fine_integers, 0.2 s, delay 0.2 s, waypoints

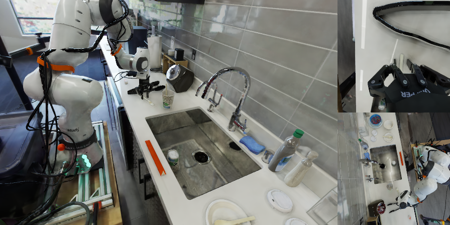R 389 446 192, 0 -3 -100, 96 29 -1, 43. Camera 123 -592 803, 34 75 -57, 93 -37 6
38865,44585,19178,18672,25082,-358,4258

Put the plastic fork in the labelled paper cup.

38876,45039,18921,18707,25228,-20,0
